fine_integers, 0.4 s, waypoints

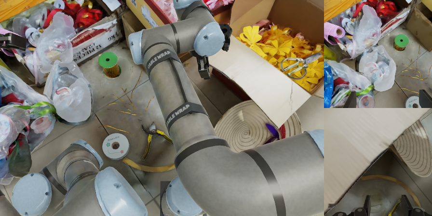R 409 -302 414, -9 -27 -96, -100 3 9, 48. L 372 280 596, 45 -1 -89, -1 -100 1, 88. Camera -118 -168 1198, 44 2 -90, 1 -100 -2
40945,-30178,41437,20166,-20461,1902,4770,37212,27961,59596,30495,-173,7210,8759

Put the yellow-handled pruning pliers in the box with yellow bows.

38059,-19450,28291,16517,-21824,2768,4798,37213,27961,59599,30495,-173,7211,8760
